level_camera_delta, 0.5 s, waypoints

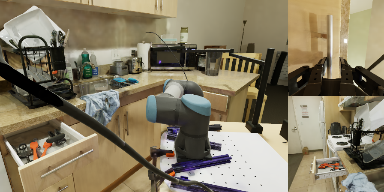R 391 460 1388, 58 -49 65, -33 -87 -36, 26. Camera 370, 0 31 95, 100 0 0

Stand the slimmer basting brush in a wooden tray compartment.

R389498423467512534520
